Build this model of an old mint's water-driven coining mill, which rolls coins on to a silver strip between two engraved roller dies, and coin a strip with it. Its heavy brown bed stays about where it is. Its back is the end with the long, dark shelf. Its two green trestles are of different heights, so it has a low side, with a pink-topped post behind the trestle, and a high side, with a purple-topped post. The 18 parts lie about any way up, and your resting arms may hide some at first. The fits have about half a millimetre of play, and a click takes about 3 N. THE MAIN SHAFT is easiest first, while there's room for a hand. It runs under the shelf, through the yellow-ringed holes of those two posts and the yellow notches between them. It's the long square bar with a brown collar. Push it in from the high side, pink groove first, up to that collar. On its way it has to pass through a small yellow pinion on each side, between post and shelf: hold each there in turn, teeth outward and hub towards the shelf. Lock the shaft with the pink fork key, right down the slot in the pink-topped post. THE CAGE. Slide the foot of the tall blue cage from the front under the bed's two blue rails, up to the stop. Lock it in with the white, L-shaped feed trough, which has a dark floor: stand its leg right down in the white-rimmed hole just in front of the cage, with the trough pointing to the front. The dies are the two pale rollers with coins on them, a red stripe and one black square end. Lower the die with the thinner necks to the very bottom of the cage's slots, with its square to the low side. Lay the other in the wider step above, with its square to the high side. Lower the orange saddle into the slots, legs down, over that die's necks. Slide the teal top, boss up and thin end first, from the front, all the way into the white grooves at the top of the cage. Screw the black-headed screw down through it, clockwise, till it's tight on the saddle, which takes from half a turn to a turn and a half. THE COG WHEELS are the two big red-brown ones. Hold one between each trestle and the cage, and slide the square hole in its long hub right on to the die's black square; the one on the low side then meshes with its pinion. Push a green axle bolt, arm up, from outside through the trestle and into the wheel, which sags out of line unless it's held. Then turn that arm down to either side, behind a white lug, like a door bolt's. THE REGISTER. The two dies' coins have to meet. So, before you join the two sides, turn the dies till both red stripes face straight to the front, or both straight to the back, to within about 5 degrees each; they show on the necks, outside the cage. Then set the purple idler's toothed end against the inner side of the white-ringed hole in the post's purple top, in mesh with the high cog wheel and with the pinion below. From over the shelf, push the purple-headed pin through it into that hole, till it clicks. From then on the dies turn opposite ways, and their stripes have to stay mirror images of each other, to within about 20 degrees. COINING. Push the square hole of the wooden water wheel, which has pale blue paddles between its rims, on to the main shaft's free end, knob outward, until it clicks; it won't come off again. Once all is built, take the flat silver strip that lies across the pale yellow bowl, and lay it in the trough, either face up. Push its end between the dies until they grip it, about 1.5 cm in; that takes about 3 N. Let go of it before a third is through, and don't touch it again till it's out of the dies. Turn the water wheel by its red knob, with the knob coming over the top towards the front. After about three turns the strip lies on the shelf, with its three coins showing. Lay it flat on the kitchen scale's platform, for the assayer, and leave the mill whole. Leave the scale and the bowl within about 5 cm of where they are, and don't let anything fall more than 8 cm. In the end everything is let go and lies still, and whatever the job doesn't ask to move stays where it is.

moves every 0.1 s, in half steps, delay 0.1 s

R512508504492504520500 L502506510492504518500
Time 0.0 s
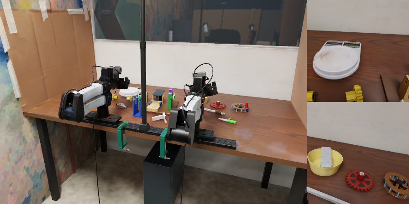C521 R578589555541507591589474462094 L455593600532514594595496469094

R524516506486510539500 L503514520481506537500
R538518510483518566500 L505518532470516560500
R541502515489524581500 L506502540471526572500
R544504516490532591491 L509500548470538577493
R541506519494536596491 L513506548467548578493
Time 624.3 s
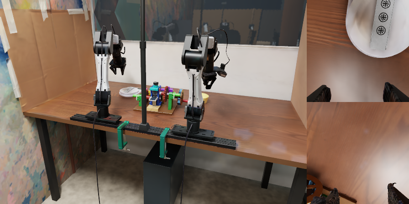C521 R580589556510597522510521403039 L443594645503595530598504479050

hold
hold
hold
hold
hold
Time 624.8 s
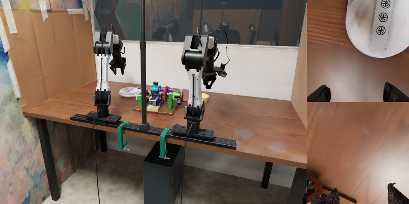C521 R580589556510597522510521403039 L443594645503595530598504479050

done
